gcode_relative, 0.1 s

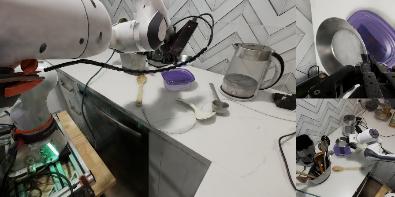R 596 -189 154, 61 4 -79, -79 -10 -61, 3. Camera 48 -600 413, 55 61 -58, 74 -67 0

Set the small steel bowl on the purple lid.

G91 G1 X0.5 Y0.5 Z-4.4 A0.0 B0.1 C0.5 S0.0
